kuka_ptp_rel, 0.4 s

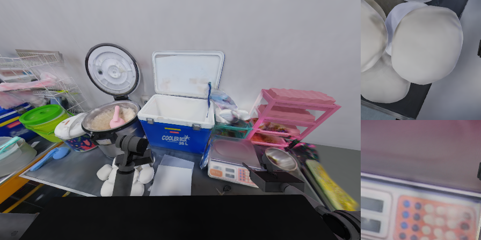R joints 66 -70 -68 -138 28 64 3, 407 -409 194, 81 -2 -59, -3 -100 0, 92. L joints -95 -123 126 -118 41 130 -24, 421 222 140, 14 3 -99, 23 -97 0, 92. Torso joints 666. Base. Camera 139 -2 746, 77 -1 -64, -1 -100 0

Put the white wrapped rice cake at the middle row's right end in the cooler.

L: PTP_REL {A1 5.44, A2 5.75, A3 3.32, A4 1.77, A5 -7.38, A6 -6.58, A7 0.22}
